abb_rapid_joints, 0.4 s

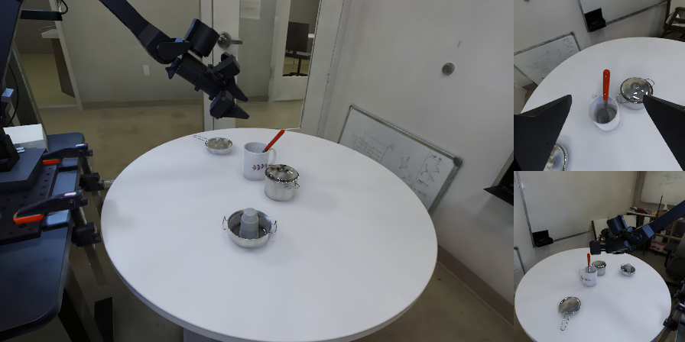R joints 10 117 71 10 15 24, 545 51 232, 82 -12 -56, -27 -94 -20, 86. Camera 313 -634 465, 33 79 -51, 94 -34 7
MoveAbsJ [9.9,117.2,71.4,10.3,14.8,24.4], vmax, fine, tool0;
g_MoveTo 86.0;

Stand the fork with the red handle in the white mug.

Stop;
